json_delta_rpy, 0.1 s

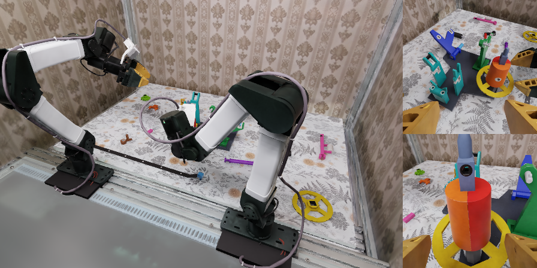R 211 4 143, 91 34 -25, 34 -94 -4, 68. L 261 183 274, 41 -80 -43, -88 -47 4, 60. Camera -405 -304 598, 76 31 -58, 38 -92 0

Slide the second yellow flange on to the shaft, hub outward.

{"right": {"position": {"x": 0.3, "y": 0.1, "z": 0.1}, "grip": 0.74}}
